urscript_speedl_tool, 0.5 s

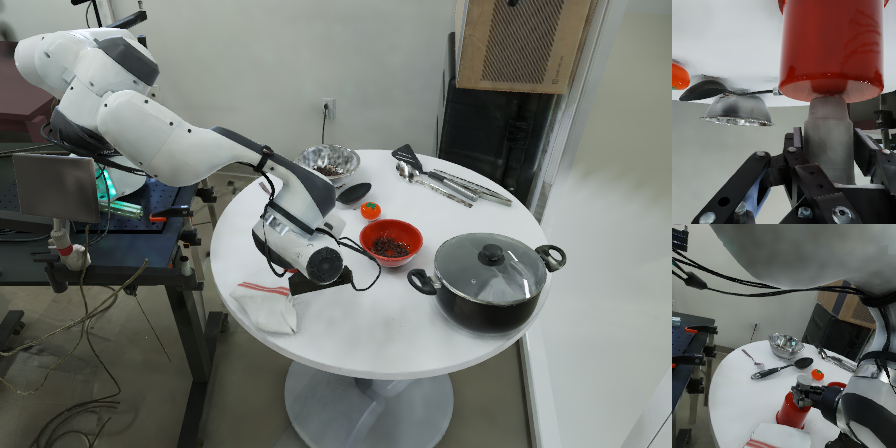R -87 803 992, -21 47 86, -97 4 -26, 40. Camera 924, 0 62 79, 100 0 0

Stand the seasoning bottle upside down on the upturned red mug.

speedl(in_tool([-0.007, -0.004, -0.005, 0.01, -0.04, -0.01]), a=5)
rq_move(255)
